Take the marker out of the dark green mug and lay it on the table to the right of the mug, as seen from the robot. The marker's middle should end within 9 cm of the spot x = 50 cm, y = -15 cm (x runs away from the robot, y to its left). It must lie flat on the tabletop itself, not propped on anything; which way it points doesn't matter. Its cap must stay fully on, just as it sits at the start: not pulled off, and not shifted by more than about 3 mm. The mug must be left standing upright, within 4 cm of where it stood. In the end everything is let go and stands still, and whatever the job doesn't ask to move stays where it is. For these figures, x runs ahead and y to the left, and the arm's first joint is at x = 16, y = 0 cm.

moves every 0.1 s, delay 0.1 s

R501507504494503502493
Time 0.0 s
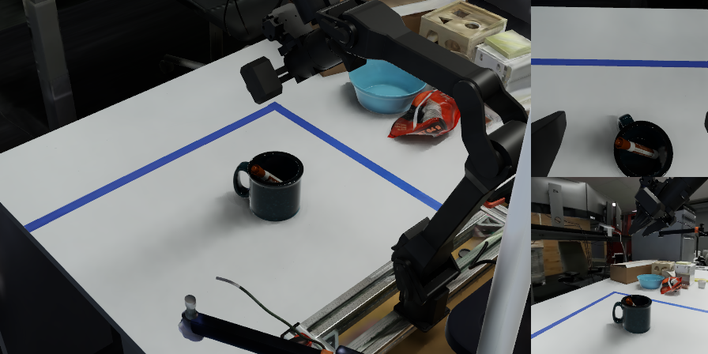C539 R504664513450566556574499567087

R502514507488506505494
R504523512480511507490
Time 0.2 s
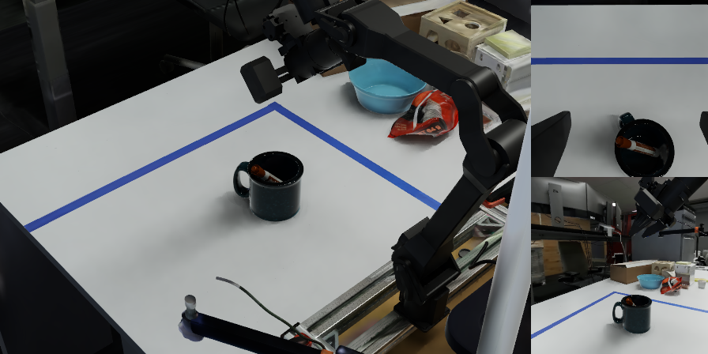C539 R505666514451568554576503565080

R505528514475515509492
R505532515471519509485
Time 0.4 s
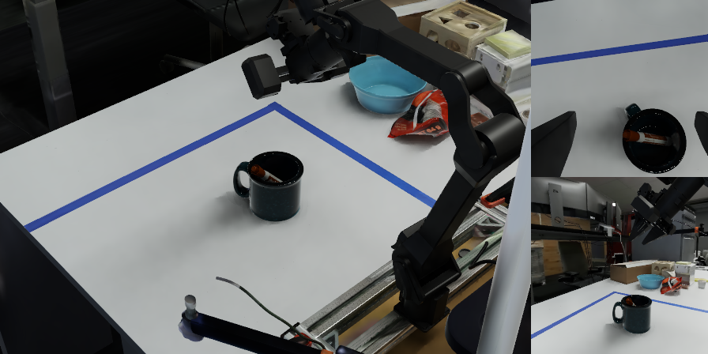C539 R506671517451573548581516557071

R505533514469520508491
R504533513469522506484
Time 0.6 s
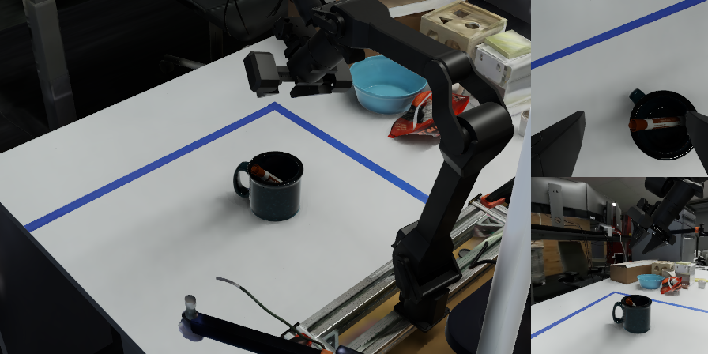C539 R507678520453579539586531540059

R503532512469523505492
R502530509470524503484
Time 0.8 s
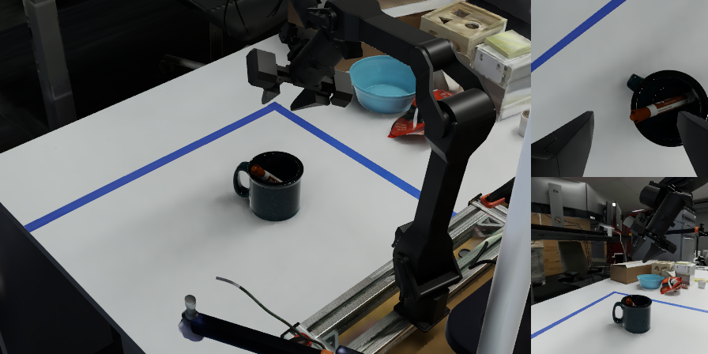C539 R508686523456586525590542512042

R501529508470524501494
R500528506471525498491
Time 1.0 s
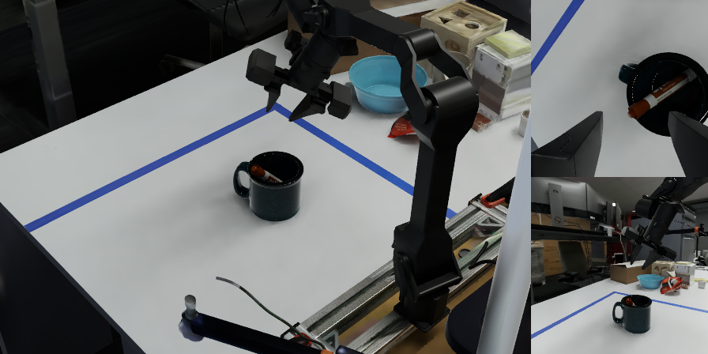C539 R509691524459589517590543494036

R499527504471526497500
R499525502472527495500
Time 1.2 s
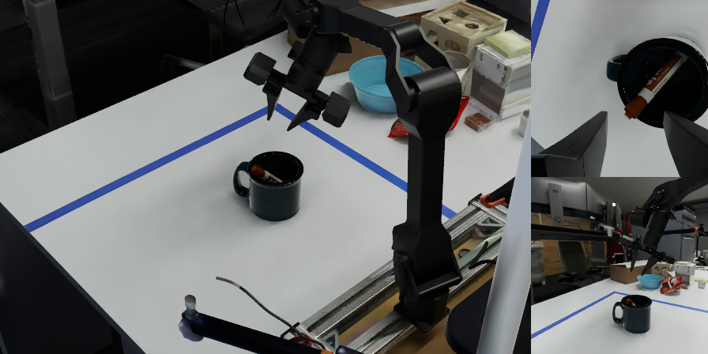C539 R509698525463593502586535463029

R498524501473527493500
R497521499476524492500
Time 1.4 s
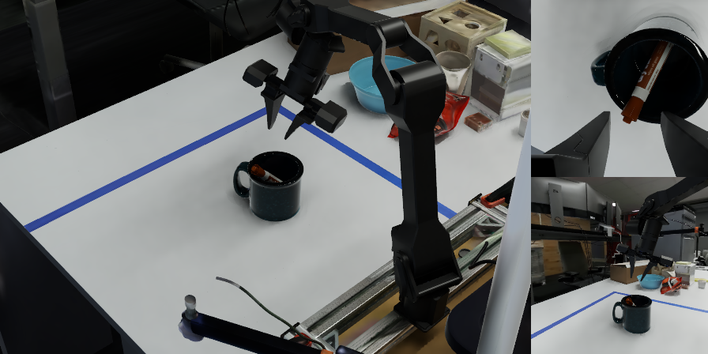C539 R508701525466594494581525447031

R497517498480522492500
R497512498486516493500
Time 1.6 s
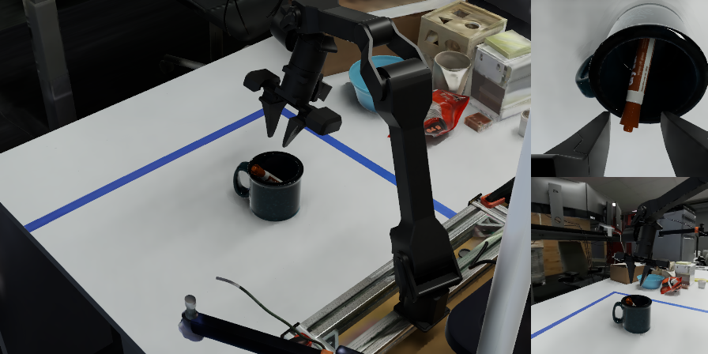C539 R508705525470594484572511431031

R498508498490511494500
R499504499495505497500
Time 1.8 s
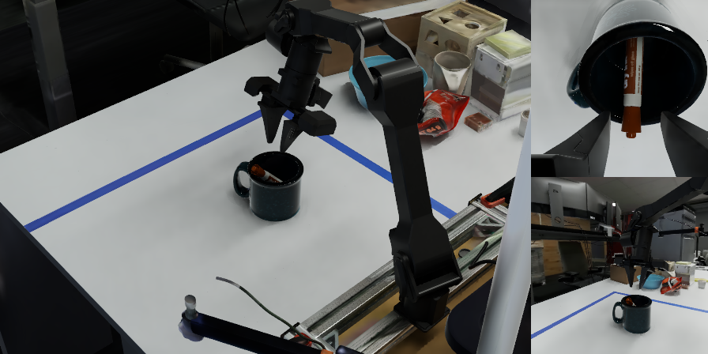C539 R507708525473594478564501423031

hold
hold
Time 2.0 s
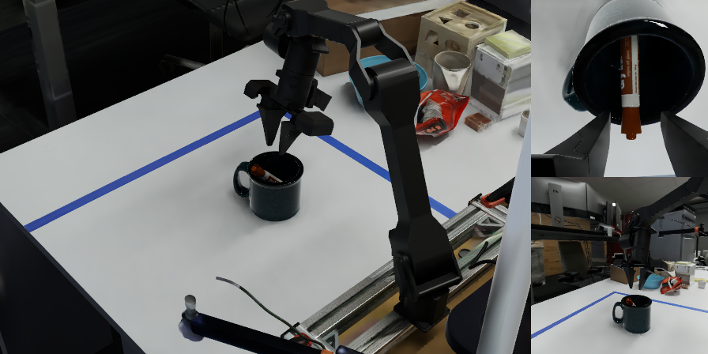C539 R507708524474594476562497422031

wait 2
R498507498
R497513497
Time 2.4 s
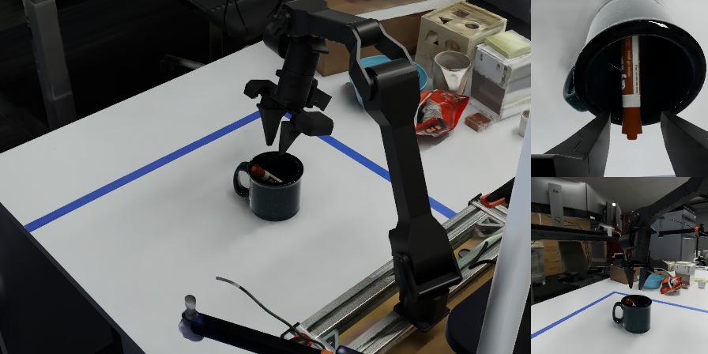C539 R507709524474594476562497422031

R496521495
R494525495
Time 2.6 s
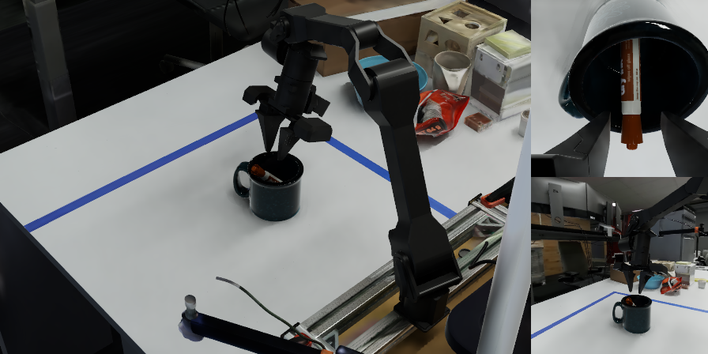C539 R507712523474594476562497422031

R493524495
R494520496
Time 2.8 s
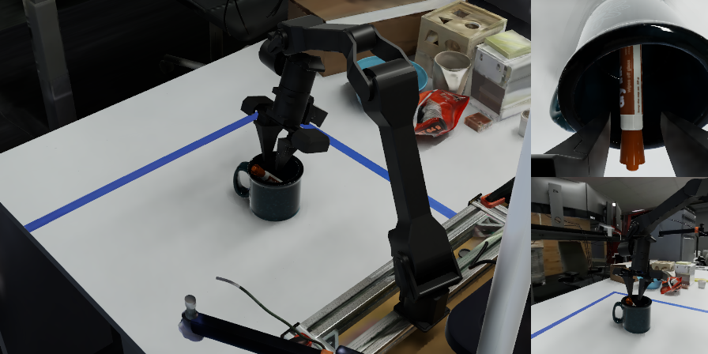C539 R506717522474594476562497422031

R496516496
R496513497
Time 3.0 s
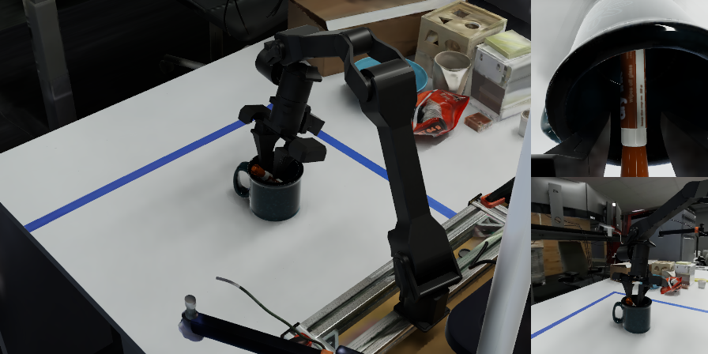C539 R504721521475594476562497422031

R498507498
R499504499
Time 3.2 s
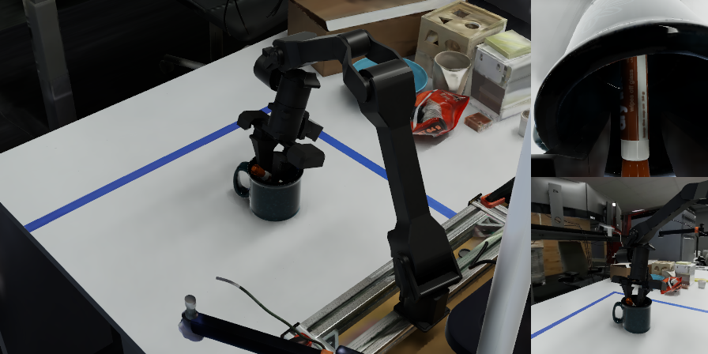C539 R504723521475594476562497422031

R499501500500501500468
R499501500500501500468
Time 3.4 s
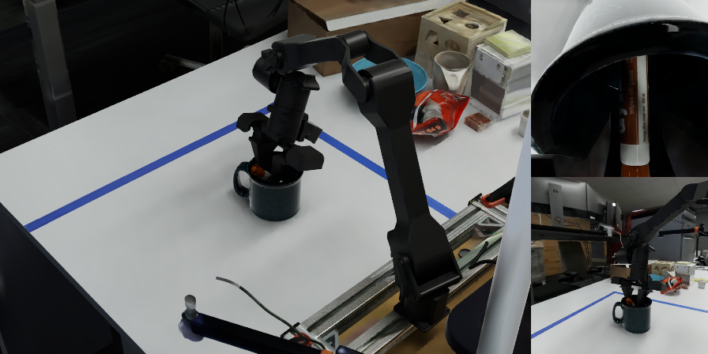C539 R504724520475594476562497422024

R499501500500500500483
R500500500500500500487
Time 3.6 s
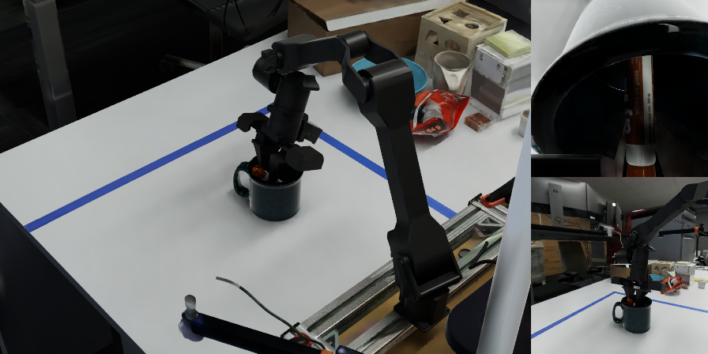C539 R504724520475594477562497421013

R500500500500500500487
R500500500500500500487
R498492499
R496486497
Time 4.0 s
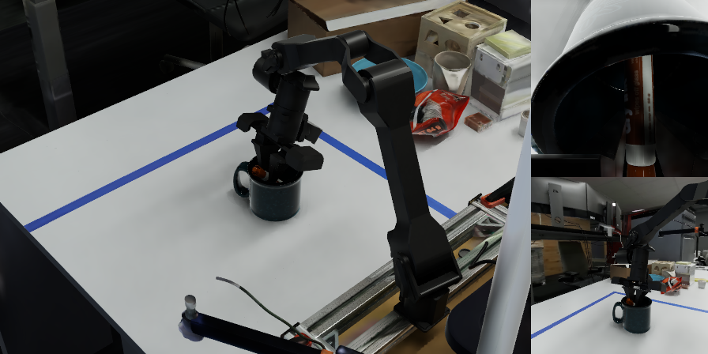C539 R503724520474594477562497421013

R495475497505498495490
R495468496510496489490
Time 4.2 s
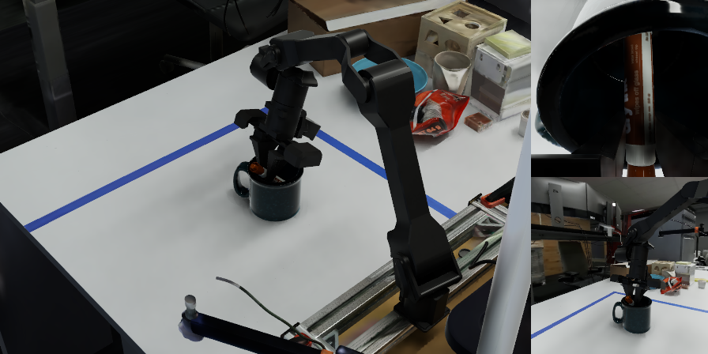C539 R502721520475594477562497422013

R497469498515495484490
R499473500517494481490
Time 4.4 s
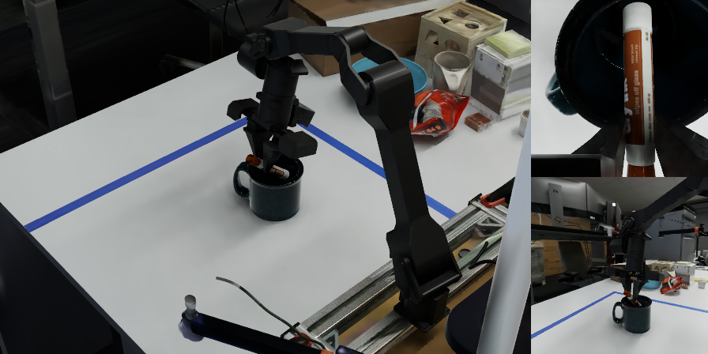C539 R501714519485598484565498424013

R501478501514495484490
R502480502511496488490
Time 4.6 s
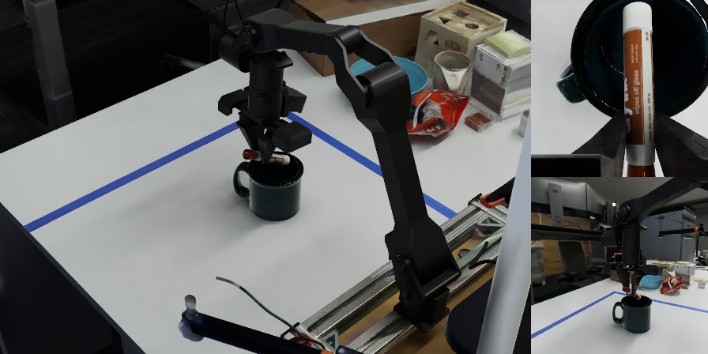C539 R501709519498600495568498427013

R501490501505499494490
R501496502502500498490
